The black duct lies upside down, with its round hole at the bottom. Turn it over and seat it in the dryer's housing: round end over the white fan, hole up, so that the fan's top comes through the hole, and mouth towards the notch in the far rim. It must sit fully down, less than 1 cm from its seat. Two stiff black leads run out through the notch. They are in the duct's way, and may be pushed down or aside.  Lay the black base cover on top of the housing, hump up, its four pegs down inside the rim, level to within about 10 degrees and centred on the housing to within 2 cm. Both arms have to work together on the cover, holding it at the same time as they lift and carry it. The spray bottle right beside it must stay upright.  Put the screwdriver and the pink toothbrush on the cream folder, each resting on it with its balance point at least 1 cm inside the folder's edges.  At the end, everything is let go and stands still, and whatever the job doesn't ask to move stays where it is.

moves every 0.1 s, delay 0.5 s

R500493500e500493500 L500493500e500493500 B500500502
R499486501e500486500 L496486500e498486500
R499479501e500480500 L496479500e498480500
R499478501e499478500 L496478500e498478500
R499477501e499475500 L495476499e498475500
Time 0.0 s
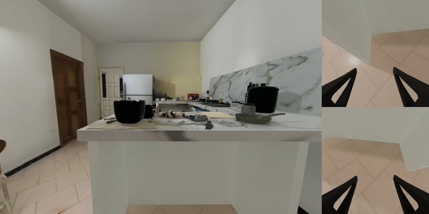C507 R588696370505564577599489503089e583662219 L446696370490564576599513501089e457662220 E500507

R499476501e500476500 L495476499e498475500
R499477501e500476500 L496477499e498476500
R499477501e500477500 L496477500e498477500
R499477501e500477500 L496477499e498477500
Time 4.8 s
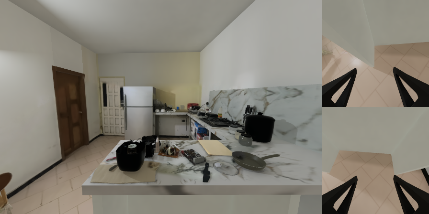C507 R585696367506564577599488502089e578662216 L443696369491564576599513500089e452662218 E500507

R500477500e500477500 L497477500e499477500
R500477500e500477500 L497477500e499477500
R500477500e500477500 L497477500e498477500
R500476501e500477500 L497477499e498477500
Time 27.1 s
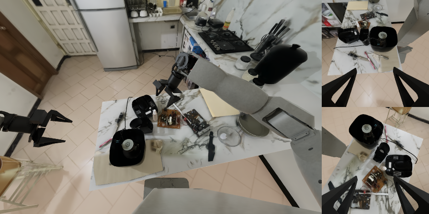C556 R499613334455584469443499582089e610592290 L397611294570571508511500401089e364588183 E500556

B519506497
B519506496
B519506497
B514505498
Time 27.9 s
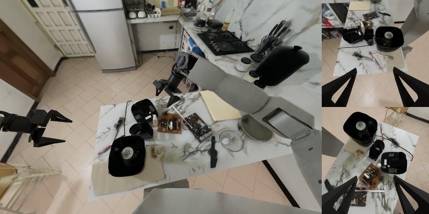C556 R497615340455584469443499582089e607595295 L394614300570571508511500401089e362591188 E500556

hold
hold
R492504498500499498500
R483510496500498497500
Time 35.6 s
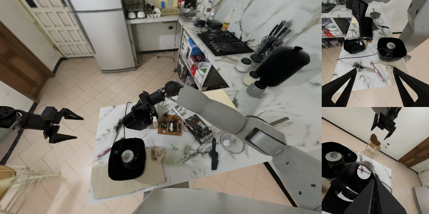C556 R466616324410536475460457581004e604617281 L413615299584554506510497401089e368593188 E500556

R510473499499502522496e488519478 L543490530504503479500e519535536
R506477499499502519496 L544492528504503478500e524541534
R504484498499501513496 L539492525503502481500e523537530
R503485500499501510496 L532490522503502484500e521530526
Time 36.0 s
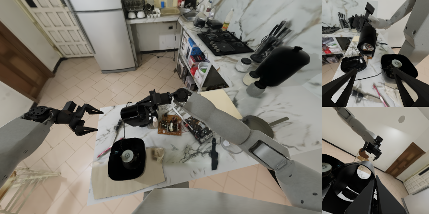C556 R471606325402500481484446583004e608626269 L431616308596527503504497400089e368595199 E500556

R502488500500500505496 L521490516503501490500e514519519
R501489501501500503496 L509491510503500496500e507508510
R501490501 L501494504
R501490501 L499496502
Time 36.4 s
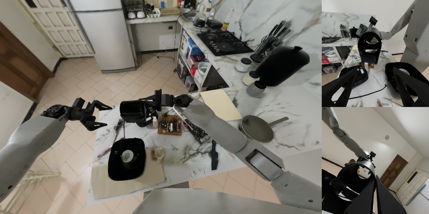C555 R474597328405473484502445583004e604631264 L440613317599511500500498400089e370600210 E500556

R500490500 L500498502
R500490500 L500498501
R500492501 L500497501
R500494500 L500498500
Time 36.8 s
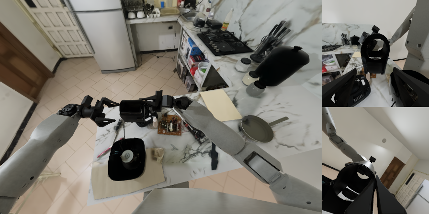C555 R475596328407468485505446584004e603633262 L447612321600499499499500400089e375607215 E500556

R500495500 L500498500
R501497500 L500498500
R500497500 L500498500
R500498499 L500498500
R500498499 L500498500
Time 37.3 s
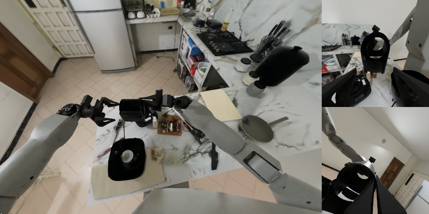C555 R475595328407467485506445583004e602633262 L447612322600499499499501400089e375607215 E500556

R500498500 L500498500
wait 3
L500498500
L509499501502499500500
L518499503504498499500
L525498502504499499500
L529499500503500499500
L524498500
L519496500
L515497500
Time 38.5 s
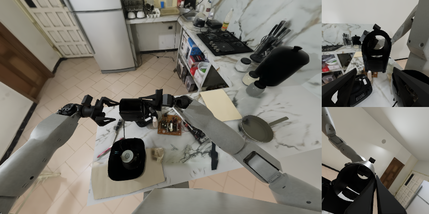C555 R475595328407467485506445583004e602633262 L448612323600500501501503400089e375608215 E500556

R500498500 L513497500
R500498500 L508498500499500500460
L503498500500500500460
L501498500500500500460
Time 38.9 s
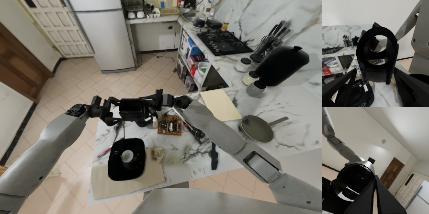C555 R475594328407467485506445583004e602633262 L458612323600500502502506400089e378611217 E500556

L501498500500500499460
L501499500500500500460
hold
hold
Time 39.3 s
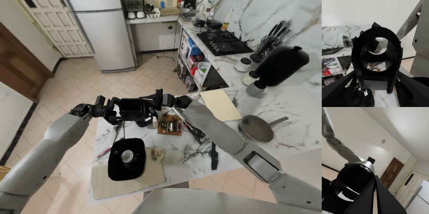C555 R475594328407466485506445583004e602633262 L461612323600500501501507400079e379613217 E500556

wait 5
L500498500
hold
hold
R500498500
hold
hold
R500498500500500500528
R500498500500500500528
R500499499500500500521 L500498500
L500496500
L500496500
L499497500
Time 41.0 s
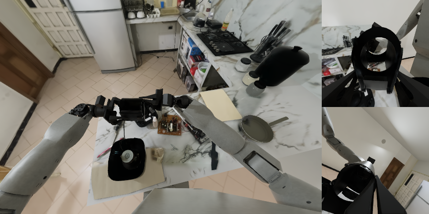C555 R475594328407466485506445583007e602633262 L462612323600500501501507400079e379613217 E500556

L499497500
R511503502 L500497500
R522506504 L500498500
R532513510
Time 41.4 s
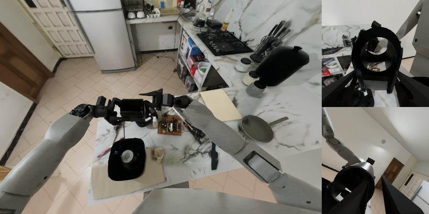C555 R475594328407466485506445583030e602633262 L462613323600500501501507400079e379613217 E500556

R536519514
R525524520495500490505 L500499497502503503490
R514525525491500481505 L500499494505505506490
R505524533490499477508 L500499489509510511490
R503520540491499476507e498478530 L499499486513513515490
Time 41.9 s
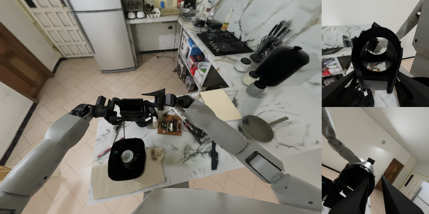C555 R479594329408465484506444583030e605632262 L462612323600500501501507400079e379613217 E500556

R500521544490500475509e492478534 L498498486514514517490
R497523540490499476506 L498496486514515517490
R497524539490499476509 L498498485514515517490
R498522542490499476507 L499498485515515517490
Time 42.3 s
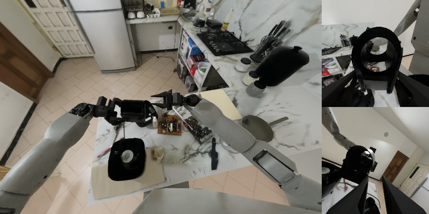C555 R488606336403480486497452588035e612628263 L462613321600505497496510401079e378612219 E500556

R498520542491499476509 L499498485514515517490e484469513
R497520542491499475506 L499498485514515517490e484466514
R496519541490499475509 L495497487515515518490
R496519541490499476506 L495495488516514517490
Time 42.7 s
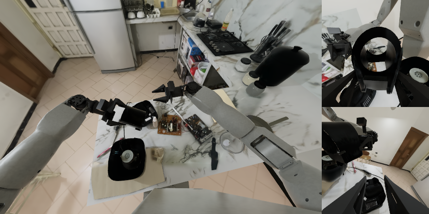C555 R488617351402512484481471594045e610619276 L462614315593530480472525407079e373604224 E500556

R495518537490499476509 L498497486514515517490e490473511
R493516532490499475506 L500500483513515517490e490472511
R489516525493499482506 L497498485515516519490e492474512
R487518522495500488500 L495492489516516518490
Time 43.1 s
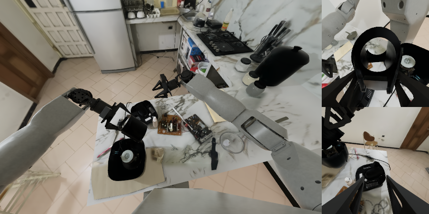C555 R488630366412543478473495596055e600608291 L461616308577556469446532422079e369595229 E500556

R485521508498500494500 L497494489515515516490
R485526496 L499498486514515516490e497484509
R489523490 L501500484514516516490e497483511
R493521491 L498497487516517519490
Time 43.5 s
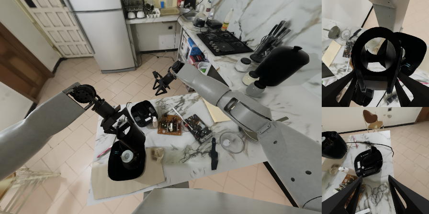C555 R488640379431565468473519595064e583596304 L461617301555577468424529442079e366588233 E500556

R498512495 L496493492517516519490
R500504498 L501497491515515516490e502492515
L503502489510513512490e499486512
L499499491511511512490e496480510
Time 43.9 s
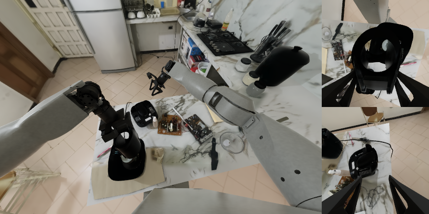C555 R481647382437569466474523594066e568593307 L460617295529592476409520464079e365584237 E500556

L496500497509507508490
L498505498505503504490
L499506498e497489499
L499504498e497488500
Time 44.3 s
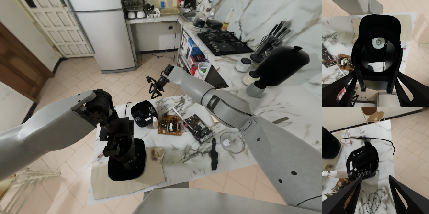C555 R481652380437569466475524594066e567595305 L459618290503599490401502486079e365582241 E500556

L497496504
L496494507
L499498502
L499499501
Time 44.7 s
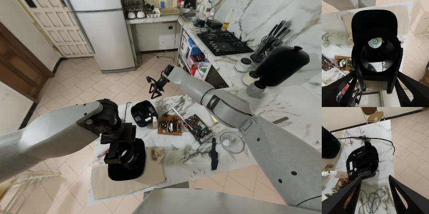C555 R481652380437569466475524594066e567595305 L459620288495600499400495494079e365579243 E500556

hold
hold
hold
L500507499
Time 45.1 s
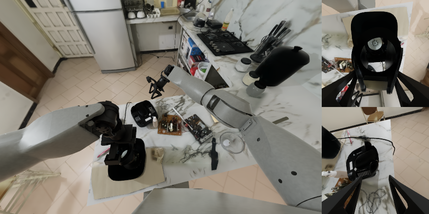C555 R481652380437569466475524594066e567595305 L459620288495600499400494495079e364577243 E500556

L500515497
L501521495
L501522496e499497497
L500522498e499496499
L502519500
L497519503
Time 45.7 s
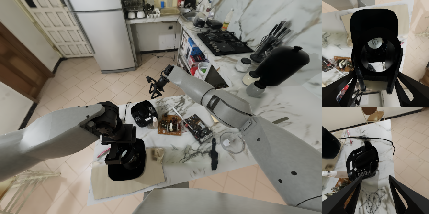C555 R481652380437569466475524594066e567595305 L459622289494600501400494494079e364577243 E500556

L498524500
L498525498
L498526497e501502499
L500523495e501500500
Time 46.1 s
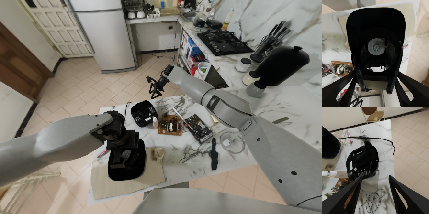C555 R481652380437569466475524594066e567595305 L460631287495600499400495495079e364578242 E500556

L501517499
L502505504
L502501500
L502499498
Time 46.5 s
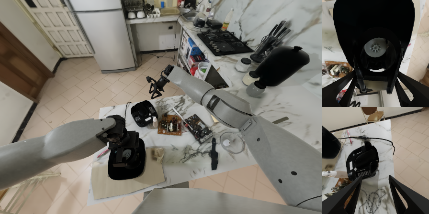C555 R481652380437569466475524594066e567595305 L458639289494600501400494494079e364580240 E500556

L502499498
L502499498
L502499498
L502499498
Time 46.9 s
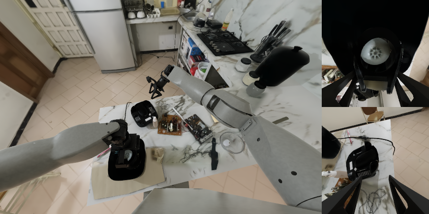C555 R481652380437569466475524594066e567595305 L457646289493600500400493493079e365581240 E500556

L501499498
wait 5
L500502500
L500506500
L499508501
L500508501
L500508502
L500509501
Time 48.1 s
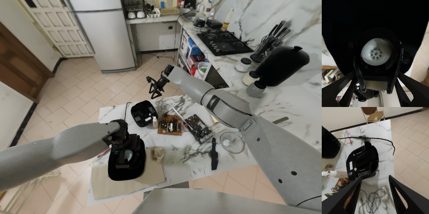C555 R481652380437569466475524594066e567595305 L458646288494600500400494493079e365581240 E500556

L500509501
L499508502
L499504502e500496502
L498500502e499494502
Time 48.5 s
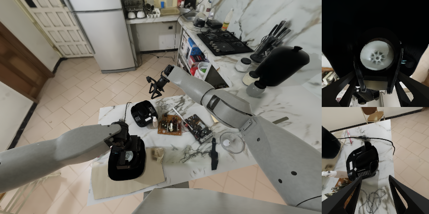C555 R481652380437569466475524594066e567595305 L458649288494600500400494494079e365582240 E500556

L498498503
L499498503
L499498502
L499499502
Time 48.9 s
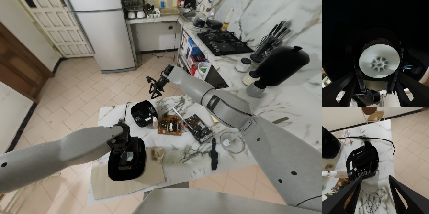C555 R481652380437569466475524594066e567595305 L459653287494600499400494494079e366584240 E500556

L500499502
L500498502
L499498501
hold
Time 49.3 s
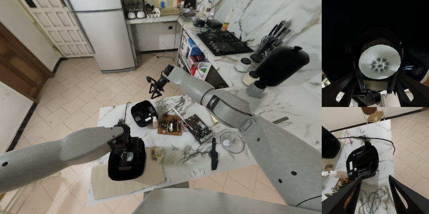C555 R481652380437569466475524594066e567595305 L459653287494600499400494495079e366583241 E500556

hold
hold
hold
hold
hold
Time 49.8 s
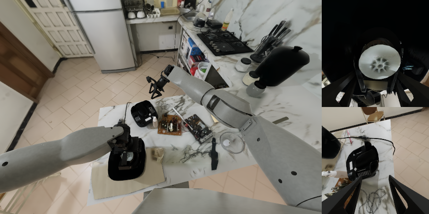C555 R481652380437569466475524594066e567595305 L459653287494600499400494494079e366583241 E500556

L500499501500500500514
L500499501500500500509
L500498500500500500508
L498498499
L499498500
L500498500
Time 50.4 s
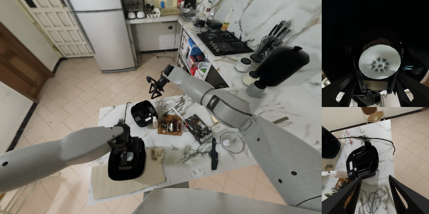C555 R481652380437569466475524594066e567595305 L459653287494600499400494494079e366583241 E500556

L500498500
L501486500
L501474500
L503462501
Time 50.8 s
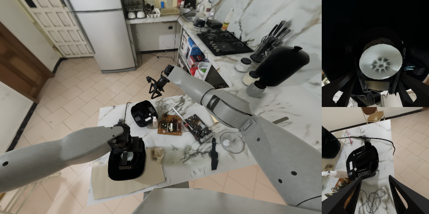C555 R481652380437569466475523594066e567595305 L459654288495600499400495494086e366583241 E500556

L502455503
L501457507
L499462511
L496476514499490496500
L495486517497480493500
L490495521495475492500
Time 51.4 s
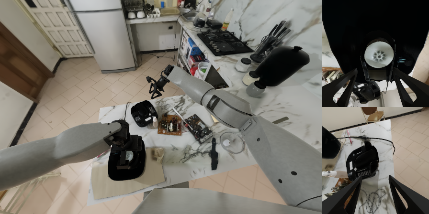C555 R481652380437569466475523594066e567595305 L460644287495600498400494494086e365581242 E500556

L488500524494475491500e494484493
L486502526494474491500e495485493
L484501529494474492500
L486501529494475491495
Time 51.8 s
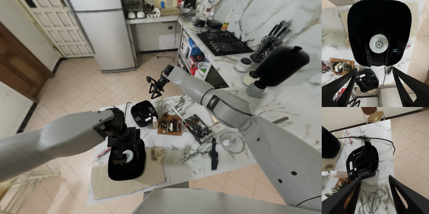C555 R481652380437569466475523594066e567595305 L460632291499600496401498486086e364576244 E500556

L487503527494475491495
L487505526494475491495
L487505526493475491500
L487505526493475491500
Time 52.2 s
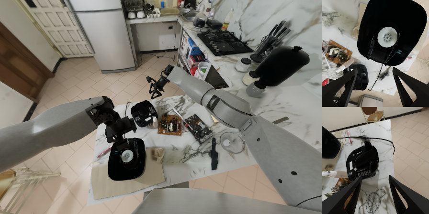C555 R481652380437569466475523594066e567595305 L456632300515598489413508452086e362571241 E500556

L487504526493475491500
L487504525493475491500
L486505526493474492500
L486505526493475492494
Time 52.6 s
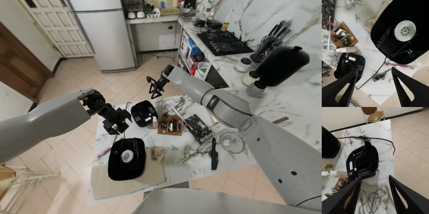C555 R481652380437569466475523594066e567595305 L453634311532594489437512423081e361570239 E500556

L487505526494475491494
L488505526494475491500
L487506524493475491500
L487505524493475491500
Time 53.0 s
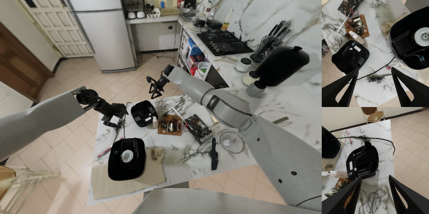C555 R481652380437569466475523594066e567595305 L449635322548588494470510405080e361570238 E500556

L488505524493475491500
L489506523493476491495e502509497
L490507522493476491495e502510497
L494511518492474490500
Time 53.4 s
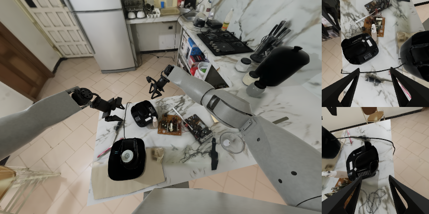C555 R481652380437569466475523594066e567595305 L445637333559580506507503400075e361571237 E500556

L496514513492475490500
L498514515494483492500
L498514520496488495500
L506518519498494498500
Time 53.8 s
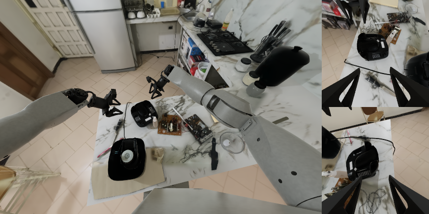C555 R481652380437569466475523594066e567595305 L440637344564573522541492409071e361572236 E500556

L515520514
L516520508
L515518505
L508508503
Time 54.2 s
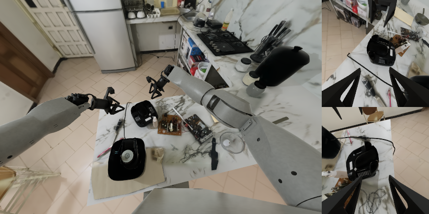C555 R481652380437569466475523594066e567595305 L438642351564568535565477427070e362577235 E500556

L502501502
hold
L498498501
L498498501
